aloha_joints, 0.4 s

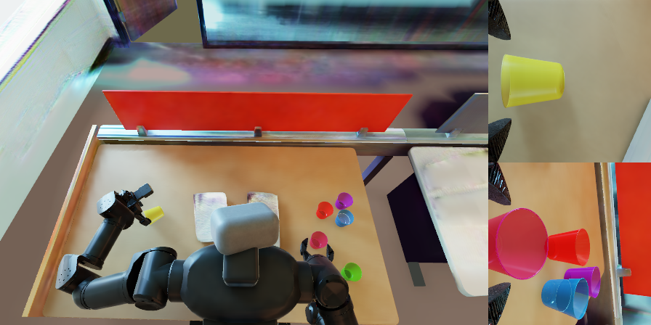R joints 52 -21 4 -103 -23 -26 -21, 238 -370 49, 88 -27 -38, -30 -95 -1, 92. L joints 12 61 1 -104 -6 44 -65, 354 469 74, 13 -17 -98, -82 -57 -1, 92. Camera -81 -2 1327, 51 -1 -86, 0 -100 1
[0.205, 1.071, 0.012, -1.812, -0.097, 0.770, -1.136, 1.00, 0.911, -0.360, 0.067, -1.802, -0.403, -0.460, -0.360, 1.00]

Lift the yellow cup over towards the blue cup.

[0.095, 0.990, -0.126, -1.685, -0.145, 0.708, -1.089, 1.00, 0.910, -0.382, 0.083, -1.799, -0.411, -0.470, -0.378, 1.00]
